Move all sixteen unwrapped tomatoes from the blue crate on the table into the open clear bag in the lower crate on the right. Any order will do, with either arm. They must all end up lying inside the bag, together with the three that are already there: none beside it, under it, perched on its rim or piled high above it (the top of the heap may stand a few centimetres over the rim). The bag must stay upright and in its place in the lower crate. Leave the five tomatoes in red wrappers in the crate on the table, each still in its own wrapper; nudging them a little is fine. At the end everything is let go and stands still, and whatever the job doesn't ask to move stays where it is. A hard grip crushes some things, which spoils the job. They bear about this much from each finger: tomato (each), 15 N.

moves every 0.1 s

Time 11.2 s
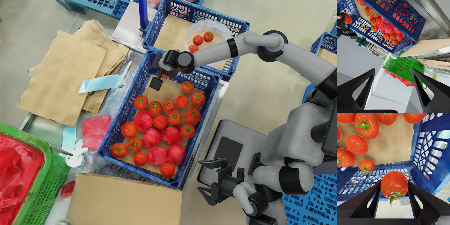C576 R500764362500599516410493543060e587697354 L527724252428563530499543410089e602752186

R511457508507501501500
R509478507503502500500
R505492505
R502498501
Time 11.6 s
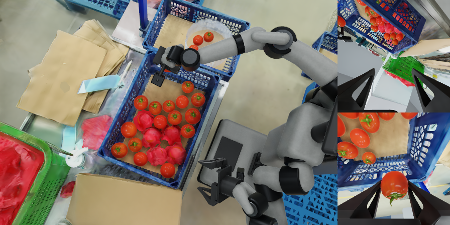C576 R502756364499598520410490543060e590691353 L527724252428563530499543410089e602752186

R502499501
R502499501
hold
hold
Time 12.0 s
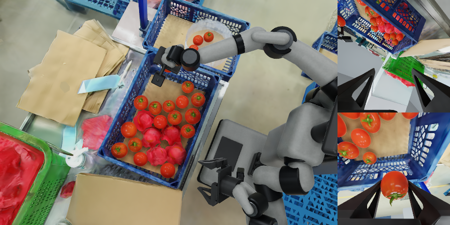C576 R502756364500598520411491544060e591691354 L527724252428563530499543410089e602752186

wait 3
R507493504
R513485508
R529479522
R540477531500502501500
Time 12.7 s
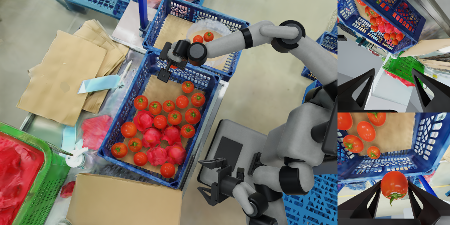C576 R511752367501598519411493544060e597687358 L527724252428563530499543410089e602752186

R551490542498509498500
R554501547497515497500
R555516547496520494500
R552525544495522492500
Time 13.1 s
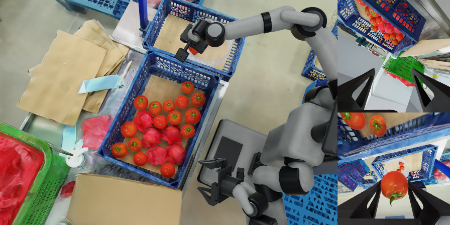C576 R532754386511599513422500563060e611684366 L527724252428563530499543410089e602752186

R547530542496523492500
R547537542496524491500e503511509
R545540545498525491500e498515508
R541538547501524492500
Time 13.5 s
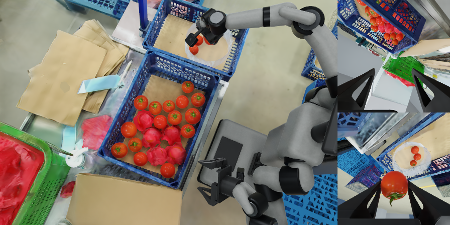C576 R551769402526597501449513585060e612690370 L527724252428563530499543410089e602752186

R534542544504521494500
R534547544506519495500
R530555541509517498500
R526558537510515500500
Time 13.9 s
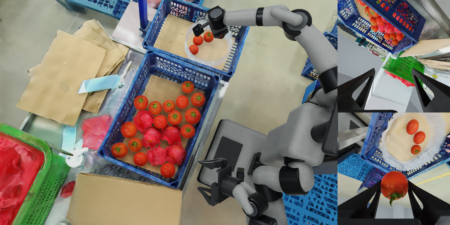C576 R563787420531595504473505596060e610701375 L527724252428563530499543410089e602752186

R519562529511511502500
R517565525512509503500
R514565520512506505500
R512563517511505506500
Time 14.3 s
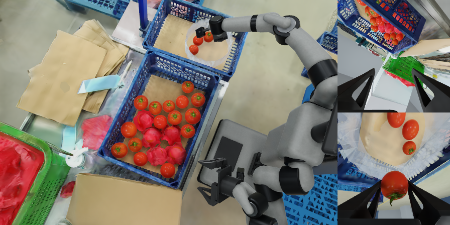C576 R568811429525595516485487598060e609717379 L527724252428563530499543410089e602752186

R511559515510503506500
R508557513509502506500
R506550509507501506500
R504545508506500505500
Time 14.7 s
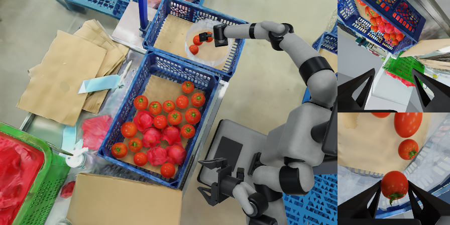C576 R573832435519595527490475596060e610731380 L527724252428563530499543410089e602752186

R500539504505499504500
R497533503504499504500
R497526502503499503500
R498522503502499502500
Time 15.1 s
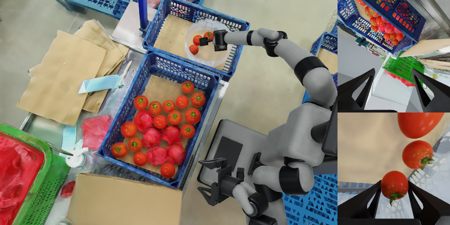C576 R574844437515594531491470595060e608740378 L527724252428563530499543410089e602752186

R497517503502499502500
R496514501
R496508499
R496503499
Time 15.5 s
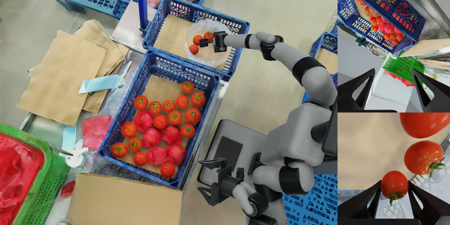C576 R574849438514594532491469595060e606743377 L527724252428563530499543410089e602752186

R496500499
R495500499
R495500500
R496500500
R496500500
R498500500
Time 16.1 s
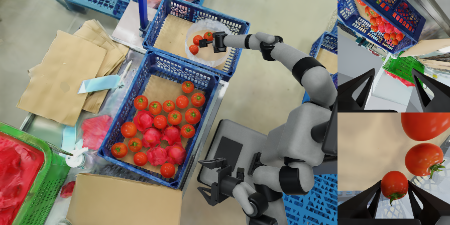C576 R573849438514594532491469595060e606744376 L527724252428563530499543410089e602752186

hold
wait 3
R500499500500500500514
R500498499500500500512
R500490499500500500507
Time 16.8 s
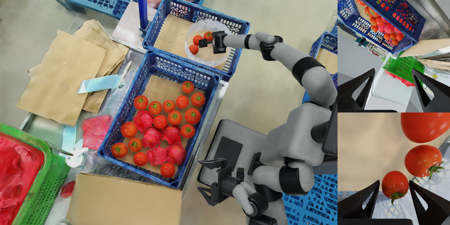C576 R572849437513594532491469595071e607742377 L527724252428563530499543410089e602752186

R499482499
R501461501
R503445502
R500430502501497499500
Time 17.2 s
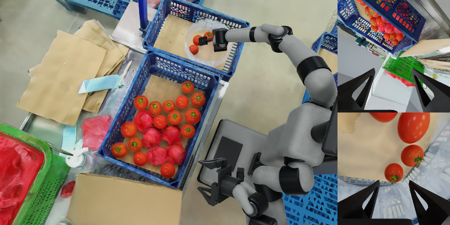C576 R571834435513594531489470595071e613731381 L527724252428563530499543410089e602752186

R500424502500495498500
R500423496497493497500
R498423493496491496500
R495425489496488496500
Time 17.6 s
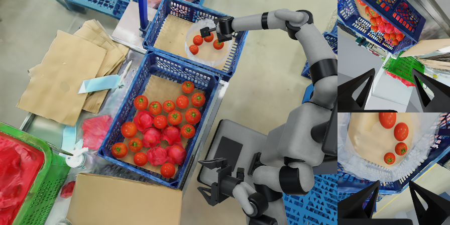C576 R570805432514595528476476594071e620710382 L527724252428563530499543410089e602752186

R492425486496487496500
R486430476495485496500
R481435468494483496500
R474446457493481496500
